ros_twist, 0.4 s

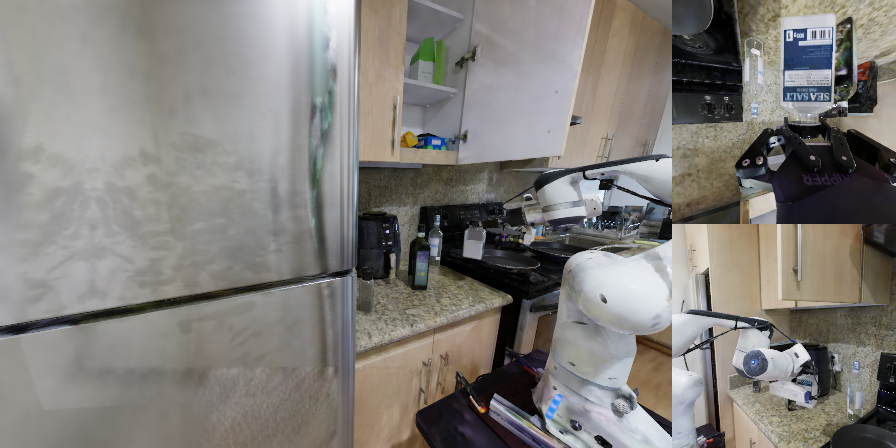R 450 -266 310, 88 32 -35, -33 94 2, 55. Camera -155 665 499, 91 -37 -20, -38 -93 -1

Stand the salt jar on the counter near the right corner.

twist: {linear: {x: -0.003, y: -0.053, z: -0.108}, angular: {x: -0.01, y: 0.00, z: 0.08}}
gripper: {position: 0.016}
